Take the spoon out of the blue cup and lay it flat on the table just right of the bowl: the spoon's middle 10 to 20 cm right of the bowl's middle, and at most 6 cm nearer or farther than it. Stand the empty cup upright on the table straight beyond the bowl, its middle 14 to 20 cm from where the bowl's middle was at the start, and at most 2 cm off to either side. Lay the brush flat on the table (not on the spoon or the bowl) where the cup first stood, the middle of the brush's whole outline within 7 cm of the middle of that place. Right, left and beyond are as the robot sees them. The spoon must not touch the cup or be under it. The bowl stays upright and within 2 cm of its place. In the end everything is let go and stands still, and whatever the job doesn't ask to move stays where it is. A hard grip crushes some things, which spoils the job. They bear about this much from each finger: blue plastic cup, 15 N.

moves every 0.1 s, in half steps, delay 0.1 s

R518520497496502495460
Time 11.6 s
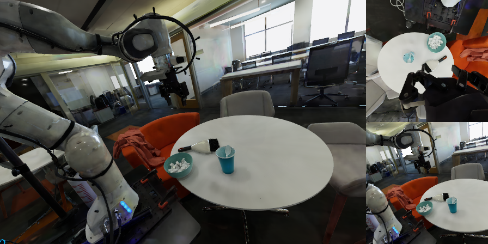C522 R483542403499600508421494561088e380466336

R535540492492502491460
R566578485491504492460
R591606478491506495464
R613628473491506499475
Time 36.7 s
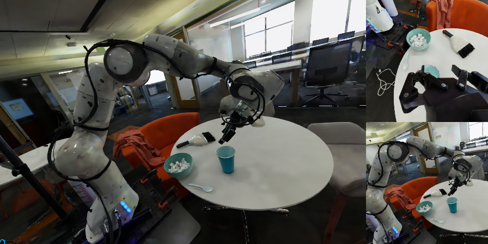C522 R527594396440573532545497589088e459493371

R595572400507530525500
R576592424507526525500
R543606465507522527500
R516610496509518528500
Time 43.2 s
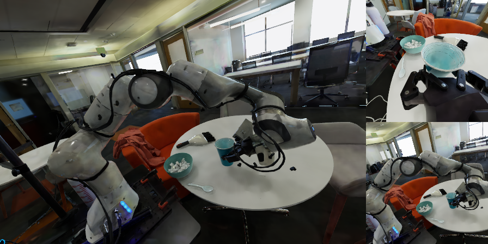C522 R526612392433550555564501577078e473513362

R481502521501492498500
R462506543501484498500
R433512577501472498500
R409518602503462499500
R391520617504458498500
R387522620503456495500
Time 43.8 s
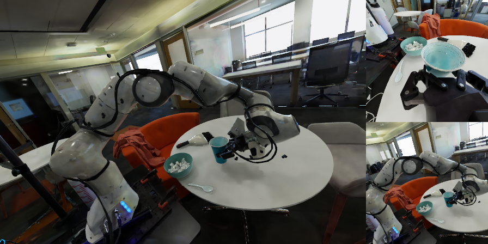C522 R516614405424548544551503586078e471513370

R388522615504456493500
R391520610504456493500
R399514599506460494500
R410510589506464494500
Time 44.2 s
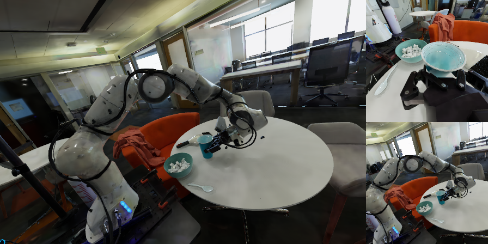C522 R502618421416548527532504595078e468512381

R433516561507474492500
R453526538508482493500
R472534516507492495500
R485540503507496495500
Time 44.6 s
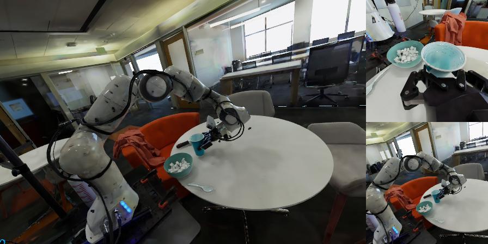C522 R493620432414549514518504598078e465513389

R492538498507498495500
R494536499507500495500
R495526501508500498500
R496520502508500498500
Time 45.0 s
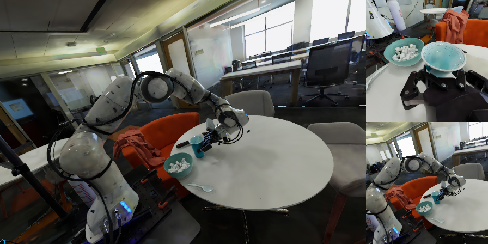C522 R492624432414549514518504598078e465514390

R498514503509500496500
R500510504507500495500
R499510506507500495510
R499510506507500495510
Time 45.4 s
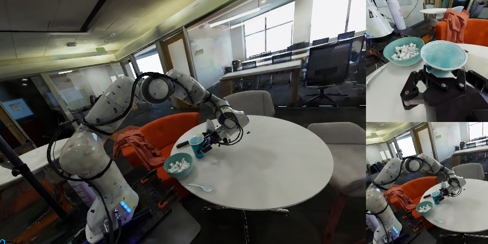C522 R491625432414549514518504598079e465515390

R497510505507500495507
R495508504506500497500
R495504501
R496502500
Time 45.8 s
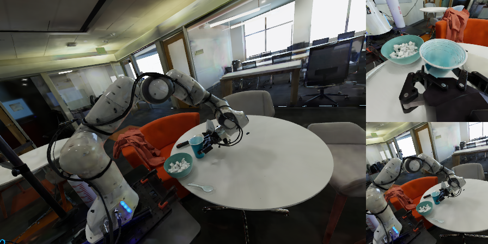C522 R492627432415550514517502598088e466515389

R496500500
R496500500
R496498500
R497496498
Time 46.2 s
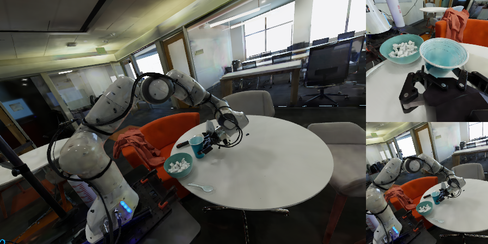C522 R491627433415550515518500598088e466515389

R498494499
R498494499
R500494500
hold
